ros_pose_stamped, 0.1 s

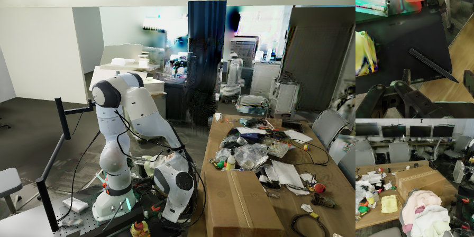R 157 -257 365, 6 37 -93, 99 -15 0, 74. Camera -205 -900 1215, 48 78 -41, 85 -52 0
pose: {position: {x: 0.1568, y: -0.2567, z: 0.3654}, orientation: {x: -0.746, y: -0.638, z: -0.146, w: 0.124}}
gripper: {position: 0.0738}

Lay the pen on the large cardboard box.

pose: {position: {x: 0.1628, y: -0.2586, z: 0.3516}, orientation: {x: -0.660, y: -0.726, z: -0.128, w: 0.147}}
gripper: {position: 0.0331}
